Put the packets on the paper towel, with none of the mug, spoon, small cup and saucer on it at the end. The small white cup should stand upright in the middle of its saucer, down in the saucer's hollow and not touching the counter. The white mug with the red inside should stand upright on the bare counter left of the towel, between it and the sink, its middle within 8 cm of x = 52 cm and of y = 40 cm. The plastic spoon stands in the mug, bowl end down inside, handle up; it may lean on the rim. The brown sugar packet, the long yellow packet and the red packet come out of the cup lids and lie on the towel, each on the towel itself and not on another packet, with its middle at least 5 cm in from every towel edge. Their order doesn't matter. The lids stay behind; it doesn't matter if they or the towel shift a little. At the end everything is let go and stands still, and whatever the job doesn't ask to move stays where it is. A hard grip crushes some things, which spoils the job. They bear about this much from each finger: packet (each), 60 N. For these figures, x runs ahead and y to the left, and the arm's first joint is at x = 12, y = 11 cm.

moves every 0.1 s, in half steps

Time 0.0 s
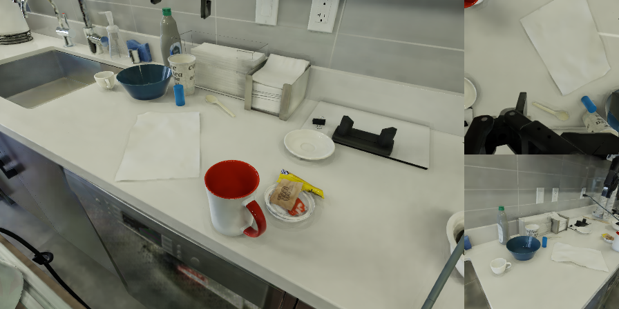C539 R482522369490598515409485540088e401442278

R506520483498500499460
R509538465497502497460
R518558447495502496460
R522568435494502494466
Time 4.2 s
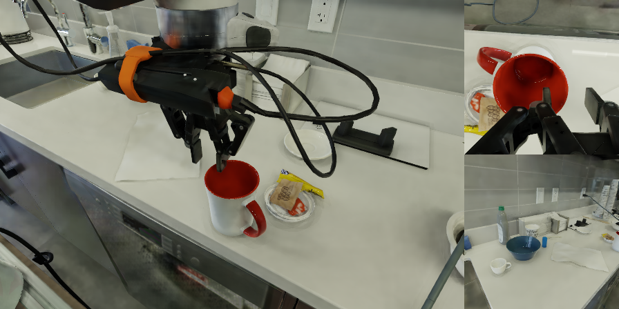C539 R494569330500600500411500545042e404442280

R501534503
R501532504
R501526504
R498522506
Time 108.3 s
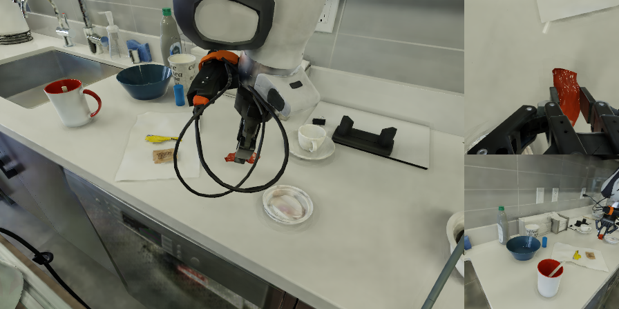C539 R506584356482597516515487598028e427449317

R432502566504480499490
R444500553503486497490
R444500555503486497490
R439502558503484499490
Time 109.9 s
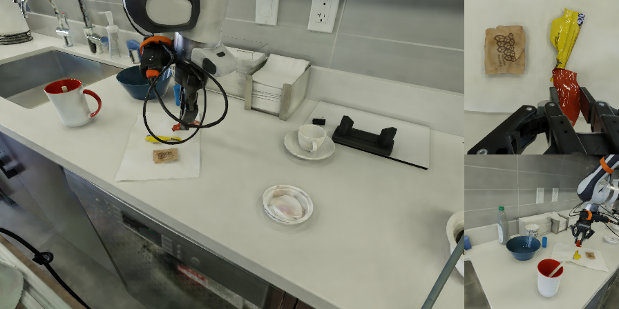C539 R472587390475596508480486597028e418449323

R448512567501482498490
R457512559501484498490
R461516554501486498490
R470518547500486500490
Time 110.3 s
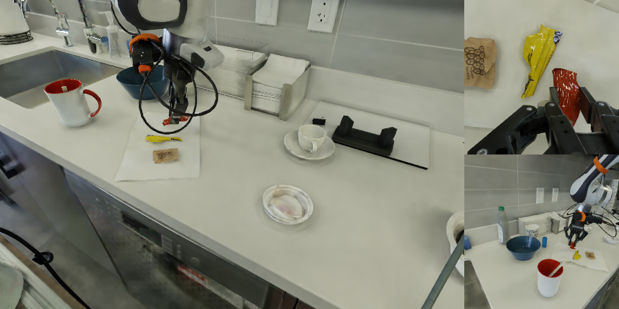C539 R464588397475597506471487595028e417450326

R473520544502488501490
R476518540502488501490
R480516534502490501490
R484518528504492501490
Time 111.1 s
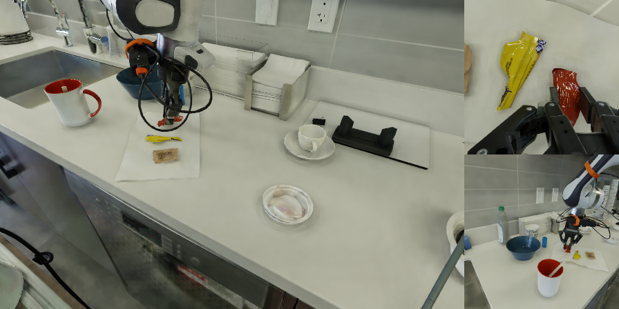C539 R460592402475597503466489594028e416453332

R495524522506498502490
R498518518506498502490
R499514516506496502490
R501510515506496500514
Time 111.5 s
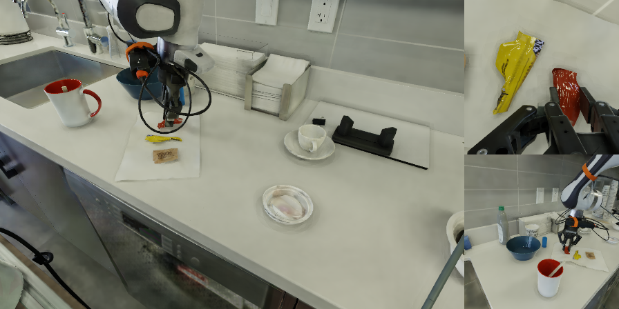C539 R459594403475597502467489594028e416454333

R499506515508496501514
R499506515508496501514
R497506514508496503508
R499506510506498502500
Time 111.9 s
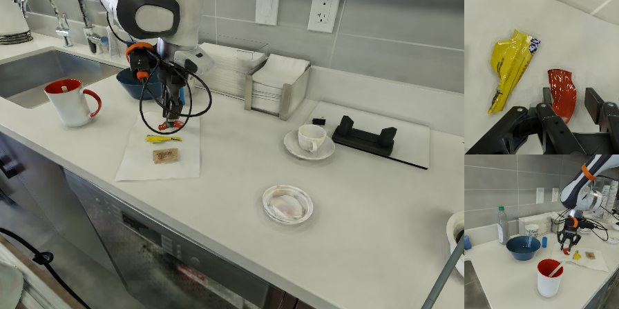C539 R459594404474597503466488593042e416454334

R503504505
R503502503
hold
hold
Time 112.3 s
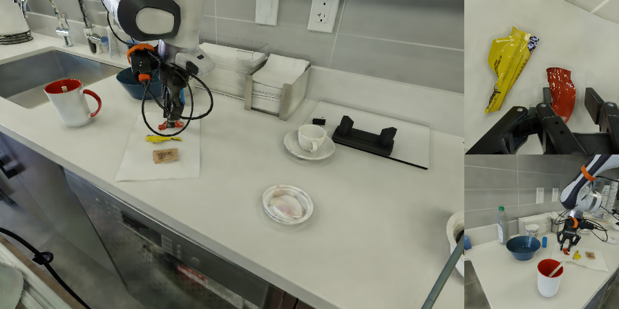C539 R459595405474596505465486593042e416454334

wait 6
R501476498497500495500
R501452498497500489500
R501412498494502479518
R497376495493504470518
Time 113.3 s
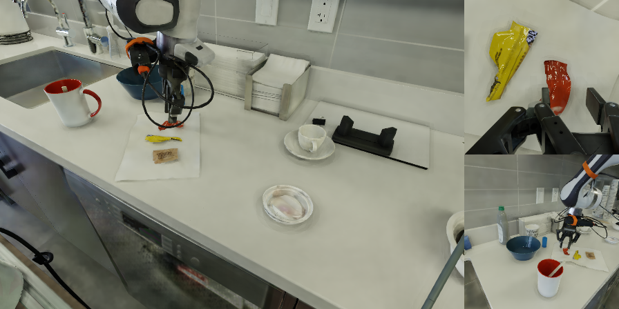C539 R461592406478597503464488592044e415453332

R492354493494506468515
R484348486496506469506
R481374475496506475500
R481400468496506482500
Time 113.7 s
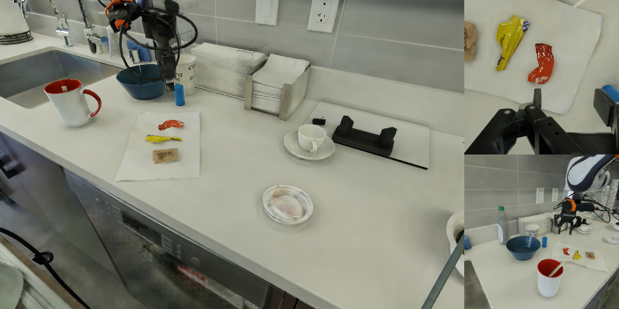C539 R461569409497600502463497593060e412446317

R484442465495506490500
R488472466495506496500
R489492469494504500500
R492500472492504499500
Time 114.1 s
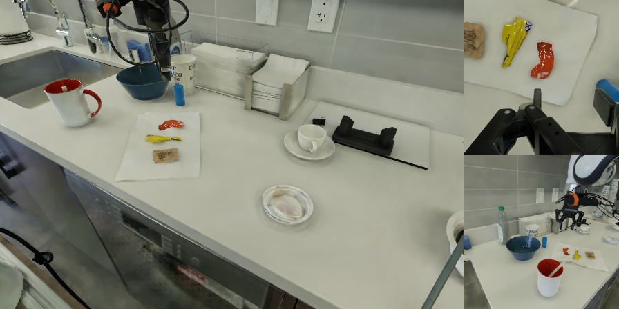C539 R461564408499600503464497593060e412444311

R492500474492504499500
R493498477494502498500
R493496483
R494494487
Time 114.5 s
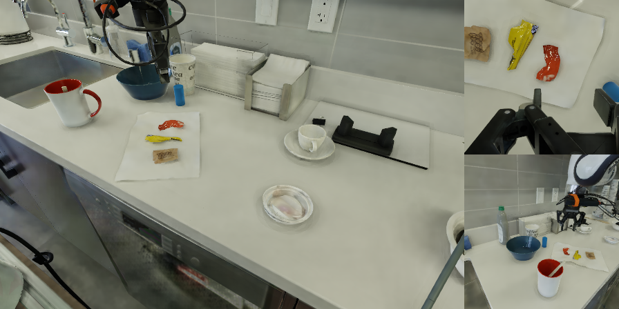C539 R460564406500600500465500594060e412444310

R494494492
R497496497
hold
hold
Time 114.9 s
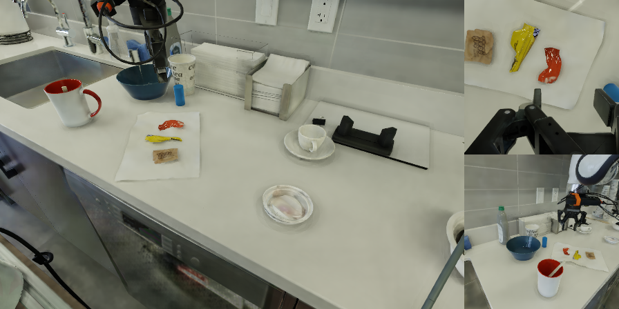C539 R460563405500600500465500594060e412444309

hold
hold
hold
hold
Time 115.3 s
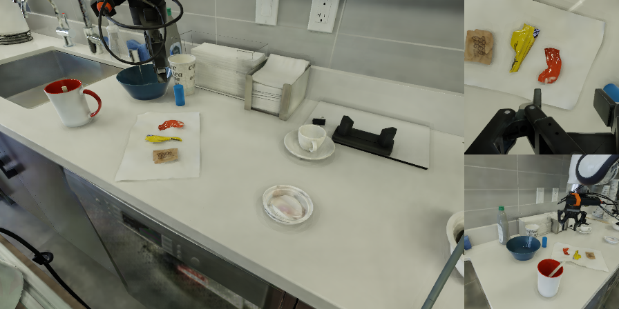C539 R460563405500600500465500594060e412444309

hold
hold
hold
hold
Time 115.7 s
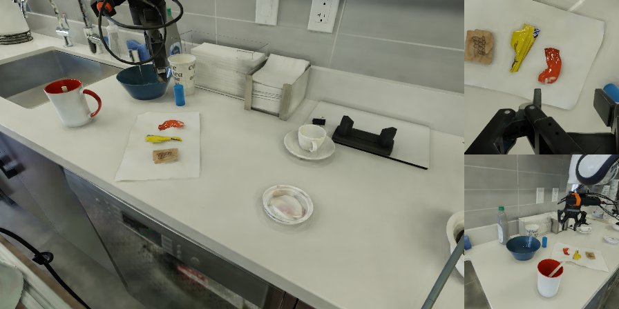C539 R460563405500600500465500594060e412444309

hold
hold
hold
hold
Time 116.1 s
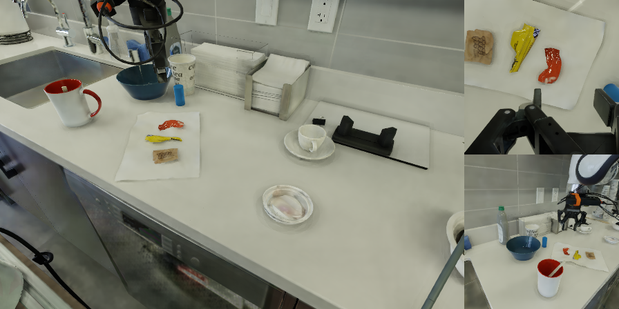C539 R460564405500600500465500594060e412444309

hold
hold
hold
hold
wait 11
done
